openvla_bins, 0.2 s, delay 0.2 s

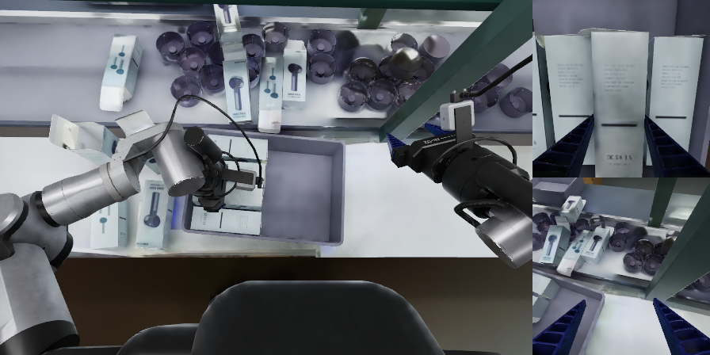R 292 -95 629, -22 -58 78, 97 -24 10, 86. L -107 38 800, 23 27 94, -8 96 -26, 61. Camera 884, 3 -25 -97

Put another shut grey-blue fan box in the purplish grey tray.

128 128 128 128 128 128 212 128 133 127 128 128 128 142
